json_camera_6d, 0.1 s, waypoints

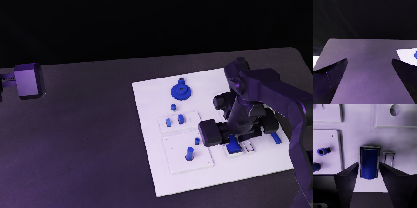R 198 96 815, 0 56 83, 97 -19 13, 40. L -302 -47 620, -9 -21 97, 99 -10 7, 86. Camera 735, -1 -63 -78
{"right": {"position": [0.198, 0.096, 0.815], "rotation": [-0.230, -0.808, 0.543, 0.973, -0.191, 0.129], "gripper": 0.040}, "left": {"position": [-0.302, -0.047, 0.620], "rotation": [-0.087, -0.972, -0.218, 0.992, -0.104, 0.069], "gripper": 0.086}}

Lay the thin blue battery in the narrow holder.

{"right": {"position": [0.197, 0.092, 0.811], "rotation": [-0.224, -0.809, 0.543, 0.975, -0.185, 0.127], "gripper": 0.041}, "left": {"position": [-0.302, -0.047, 0.619], "rotation": [-0.089, -0.972, -0.219, 0.992, -0.106, 0.068], "gripper": 0.086}}
